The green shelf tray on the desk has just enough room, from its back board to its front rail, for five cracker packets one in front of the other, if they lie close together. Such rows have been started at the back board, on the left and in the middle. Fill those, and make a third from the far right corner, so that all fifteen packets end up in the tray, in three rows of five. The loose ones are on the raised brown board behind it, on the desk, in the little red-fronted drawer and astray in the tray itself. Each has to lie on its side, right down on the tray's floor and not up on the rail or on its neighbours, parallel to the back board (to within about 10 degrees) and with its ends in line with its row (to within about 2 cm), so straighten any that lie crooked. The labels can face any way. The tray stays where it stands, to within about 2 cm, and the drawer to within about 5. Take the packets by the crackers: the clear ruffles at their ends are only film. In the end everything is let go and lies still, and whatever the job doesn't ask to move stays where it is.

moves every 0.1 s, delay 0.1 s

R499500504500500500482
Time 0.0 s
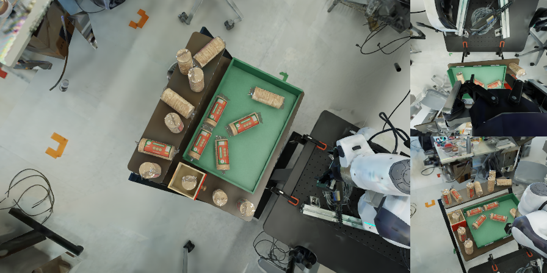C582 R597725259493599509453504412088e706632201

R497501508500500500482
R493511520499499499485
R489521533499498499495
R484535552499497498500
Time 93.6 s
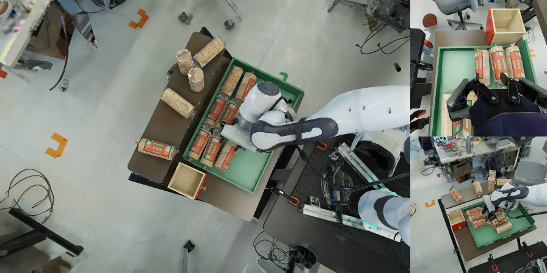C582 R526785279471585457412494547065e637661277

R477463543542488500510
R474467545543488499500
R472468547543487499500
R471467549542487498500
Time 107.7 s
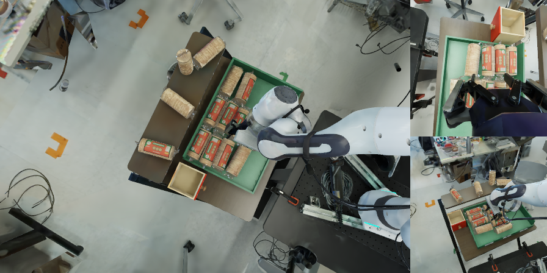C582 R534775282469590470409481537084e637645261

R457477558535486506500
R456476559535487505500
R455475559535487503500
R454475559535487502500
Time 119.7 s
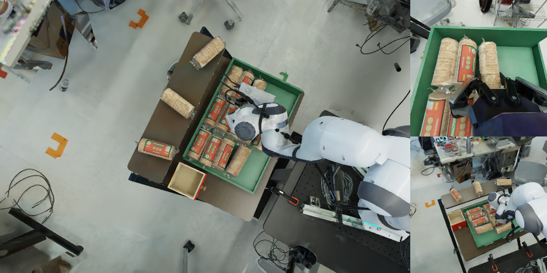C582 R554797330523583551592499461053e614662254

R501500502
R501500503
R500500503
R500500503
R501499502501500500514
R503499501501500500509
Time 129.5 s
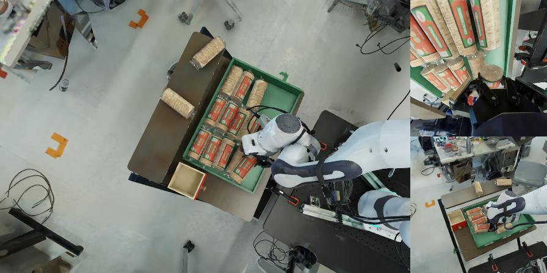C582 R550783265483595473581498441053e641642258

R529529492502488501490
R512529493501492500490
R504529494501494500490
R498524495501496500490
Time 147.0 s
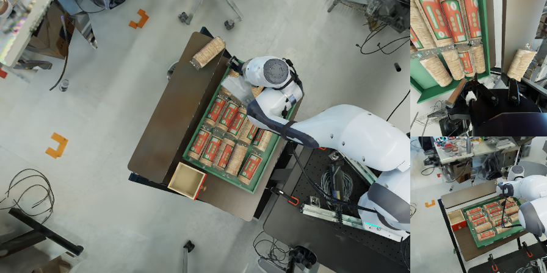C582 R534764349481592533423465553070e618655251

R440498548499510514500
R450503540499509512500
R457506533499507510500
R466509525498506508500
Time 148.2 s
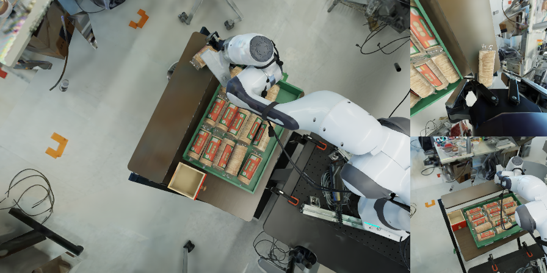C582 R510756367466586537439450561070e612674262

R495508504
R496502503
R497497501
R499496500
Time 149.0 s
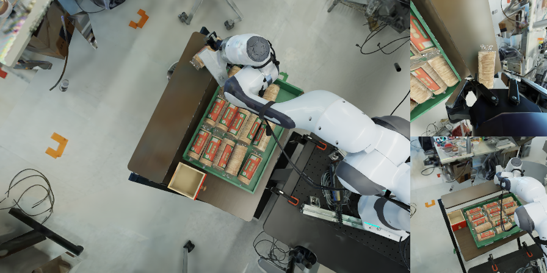C582 R508759368465586537441449563070e611678264

R502500498
R502500498
R502500498
R502500498
R502500498
R502500498
R502500498
R502499498
R501498499
R501498499
R501498499
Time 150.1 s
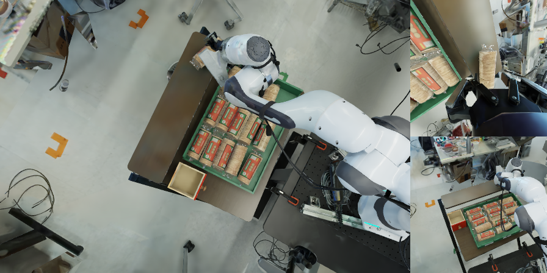C582 R509760368466586536441450563070e611677264

hold
hold
hold
hold
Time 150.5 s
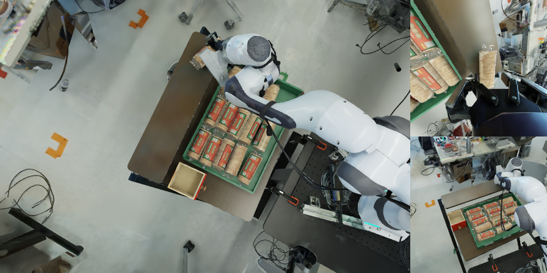C582 R509759368466587536441450563070e612677264

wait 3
R496507505
R493515508
R490524512
R486531516
R484531519
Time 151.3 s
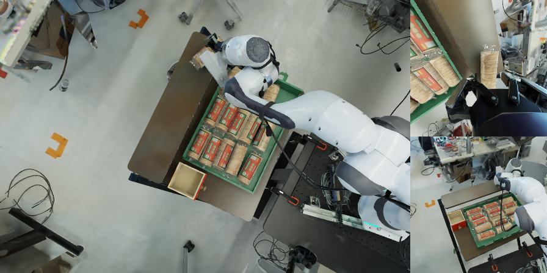C582 R509762368466587536440451563070e611678264

R484528519
R487519516
R489512513
R491506510
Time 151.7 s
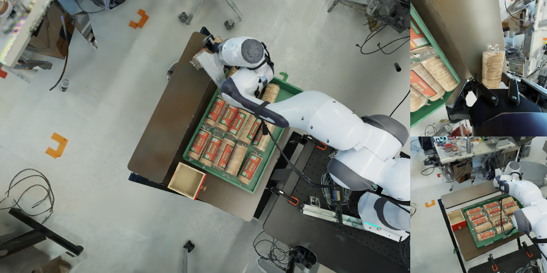C582 R507768370466587536439451562070e610686266

R492504508
R493503506
R494504506
R494502506
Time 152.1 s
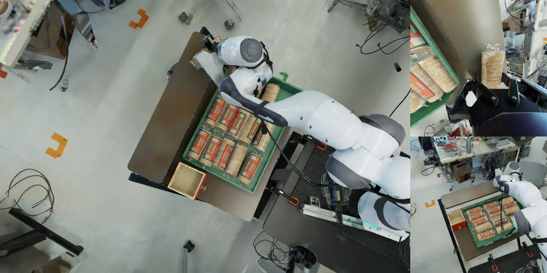C582 R506770371467587536439451562070e610689267

R500500500500500500500
hold
hold
R500499499
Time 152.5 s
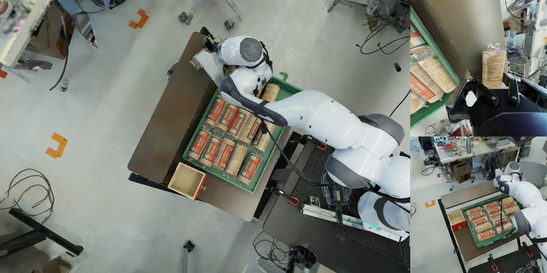C582 R506770371467587536439451563070e610690268

R500498499
R500498499
R500498499
R500498499
R500498499
R500498499
R500498499
R500498499
R500498499
R500498499
R500498499
R500498499
R500498499
R500498499
R500498499500500500460
R500498500500500500460
R499498500500500500460
R501501498499500499460
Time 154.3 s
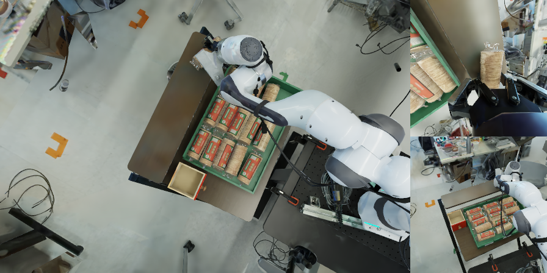C582 R506769372466587536440450562056e610690268

R501503498499500499460
R501503498499500499460
R501493498499500499460
R501483498
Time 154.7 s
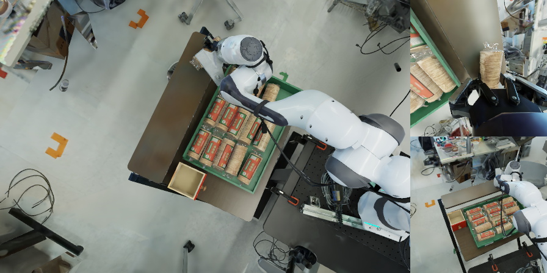C582 R506769372466587536440450562053e610690268

R506469495
R511455492499499498490
R526457484498497496490
R540463474497495494490
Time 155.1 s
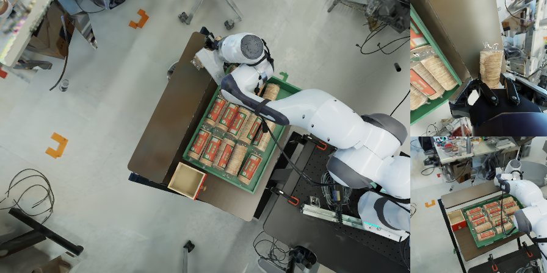C582 R507766371467588535439452563053e611686267

R559480461496493491490
R572494450494491489490
R580502442494490489490
R584504440494490490490
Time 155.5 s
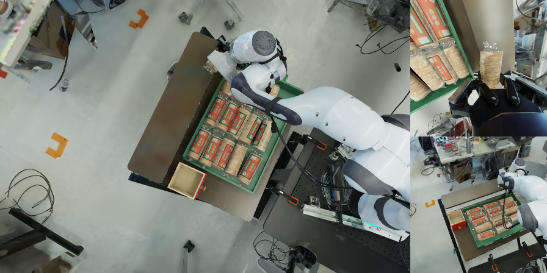C582 R522765365474593528432462563053e615671264

R585504439494489490490
R585503439495489491490
R583502441495489492490
R582501442495489493490
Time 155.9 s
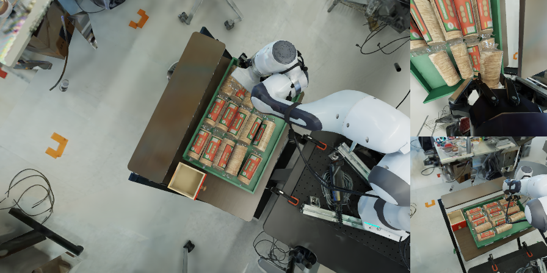C582 R547774350485597517423478560053e622656259

R581501445495488493490
R581501448495488493490
R578501453495489494490
R574501456496489495490
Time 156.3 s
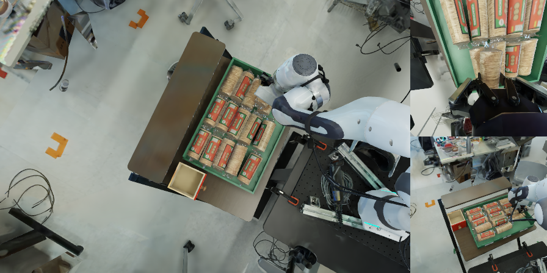C582 R568780335493600507417490554053e629647255

R561504466497491497490
R549507474498492498490
R526514488500494499490
R507521500502495501490
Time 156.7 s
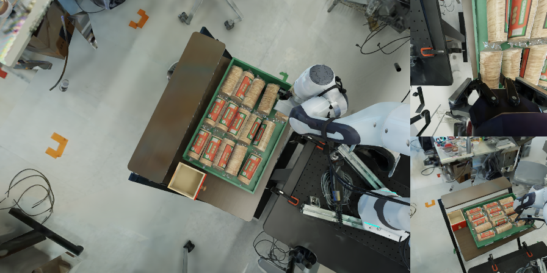C582 R589786322501600498412501548053e636641253

R492521509504496502490
R484521515504498503490
R480516518504499503490
R478515520503499503490
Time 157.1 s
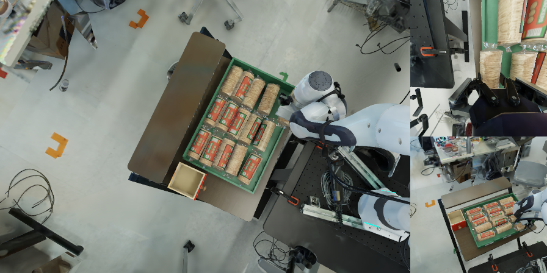C582 R592793319502600497411503545054e634643254

R479513520503499503490
R479510520503500503490
R480505520503500503490
R480500520504500503490
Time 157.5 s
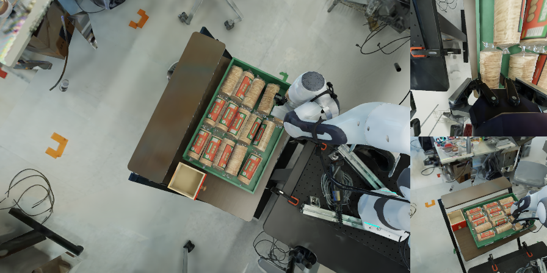C582 R588797320503600497410504544054e631647257

R481500519504500503490
R483500517503500503490
R484500516503500503490
R485500515503501503490
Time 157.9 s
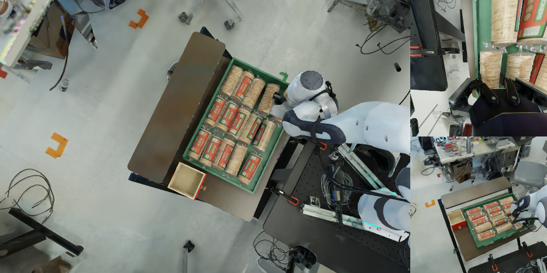C582 R587797321502600497410503544053e630647257

R486500515503501503490
R486500515503501503490
R486500515503501503490
R486500515503501503490
R485499516503501503490
R483497517503501503490
R482498519503501503490
R481498520503501503490
R481499521503501503490
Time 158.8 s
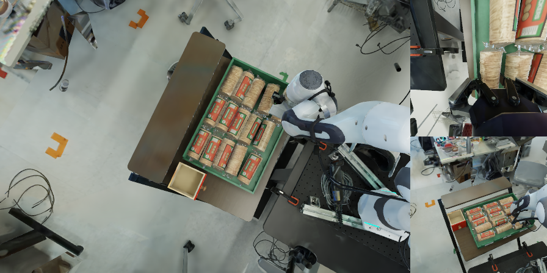C582 R586797322502600498410503544053e630648257

R481500521503501503490
R481501521502501502490
R481501521502501502490
R483501520503501502490
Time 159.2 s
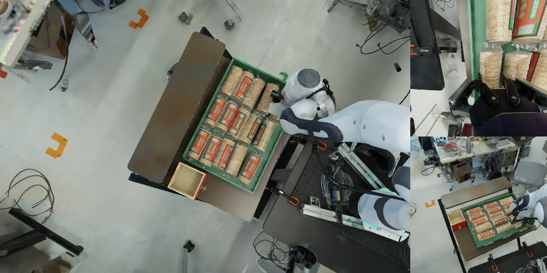C582 R585797323502600498410503543053e629649258

R484501518503501503490
R485501517503501503490
R486501517503501503490
R486501517503501503490
R486501517503501503490
R486501517503501503490
R486501517503501503490
R486501516503501503514
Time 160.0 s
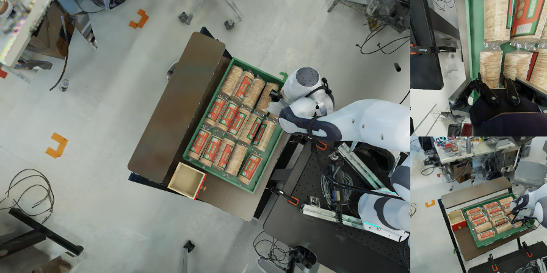C582 R584797324502600497410503543053e629649258

R487501516503501503509
R487491516503501503509
R487482516503501503500
R494461510503501503500
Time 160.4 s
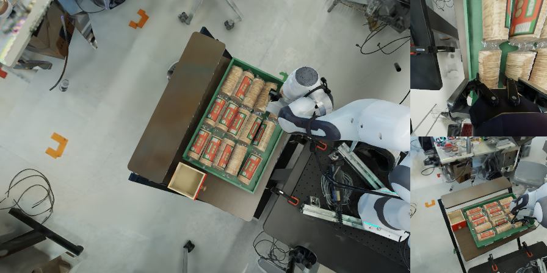C582 R583797325502600498410503544062e629649258

R501441506502501502500
R519425495502501502517
R537416482502500501517
R555417468501500501515
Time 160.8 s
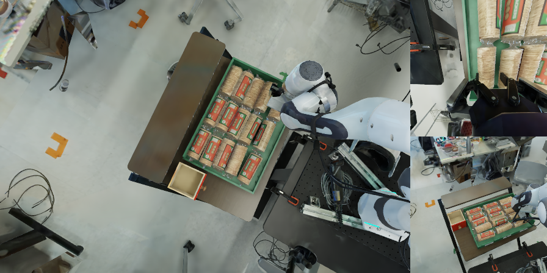C582 R583787327500600499410501544069e633645255

R565422458501500500506
R563431455
R558439456
R546450461
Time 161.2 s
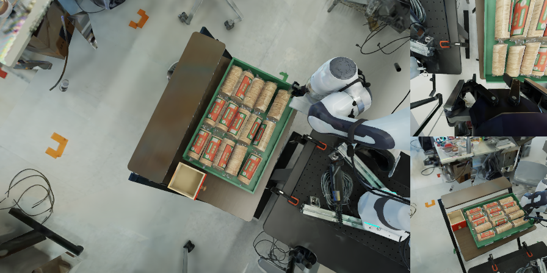C582 R599768321502600500410502544080e650632244

R537459467
R527469474
R521476480
R515483487
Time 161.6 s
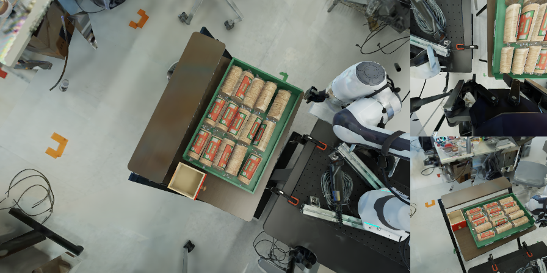C582 R609758314501600499410501544080e665626235

R511488491
R509491495
R507492496
R507492497
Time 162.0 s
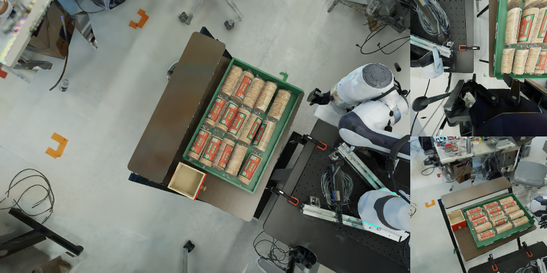C582 R610756312500600499410501544080e669625233

R507492497
R506492497
R504494497
R501496497
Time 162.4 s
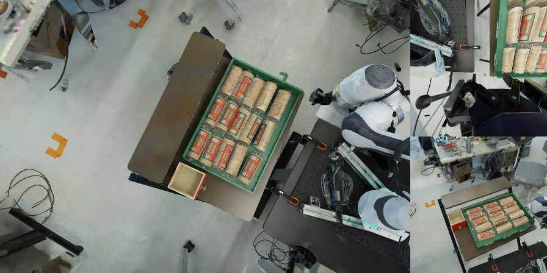C582 R612755312501600500410501544080e670625232

hold
hold
R499502501
R498502501
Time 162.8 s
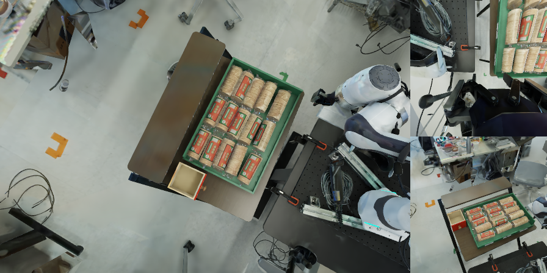C582 R612754311500600500410500544080e672624231

R498502502
R498502502
R498502502
R498502502
R499502502
R499502502
R499501503
R499500503
R499500503
R499500502
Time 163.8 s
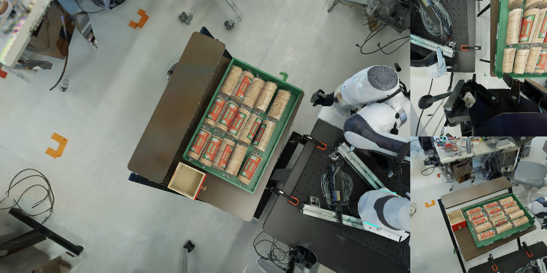C582 R612754311500600500410500544080e672625231

hold
hold
hold
hold
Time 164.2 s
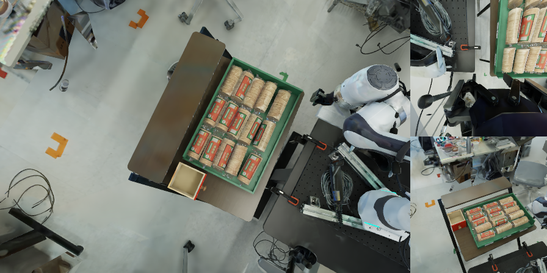C582 R612754311501600500410500544080e671625231

hold
hold
hold
hold
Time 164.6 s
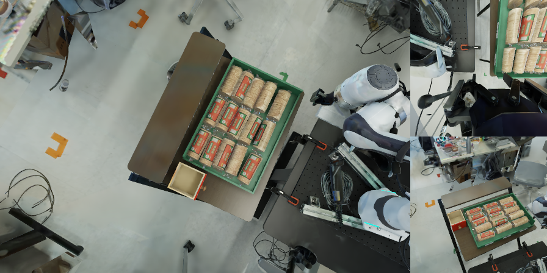C582 R612754311501600500410500544080e671625231

hold
hold
hold
hold
